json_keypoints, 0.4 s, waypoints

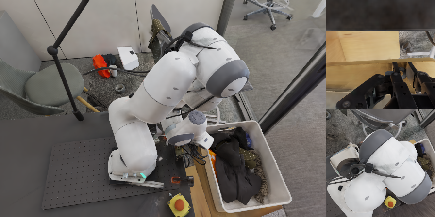R 271 85 49, 7 0 -100, -4 100 0, 18. Camera 76 -287 1028, 5 56 -83, 100 -9 0
{"arm": {"points": [262.8, 85.2, 168.3, 271.4, 65.9, 48.7, 269.8, 104.1, 48.5]}}

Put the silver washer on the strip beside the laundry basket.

{"arm": {"points": [261.4, 90.3, 169.7, 269.9, 80.8, 49.9, 269.1, 101.2, 50.0]}}
